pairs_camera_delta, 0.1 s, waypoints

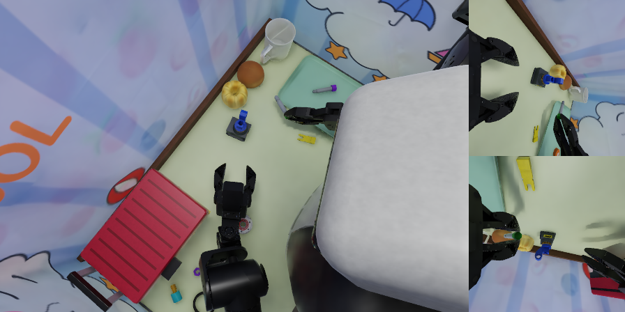R 167 -123 822, -82 -11 56, -53 -25 -81, 18. L 6 32 803, 8 -68 73, 100 10 -2, 60. Camera 871, 0 -21 -98

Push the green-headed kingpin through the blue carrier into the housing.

R: position x=-29 y=-4 z=-7 rotation rx=-6.0 ry=-4.0 rz=+6.5 grip=-15 | L: position x=+0 y=+0 z=+0 rotation rx=+0.0 ry=+0.1 rz=-0.1 grip=+1
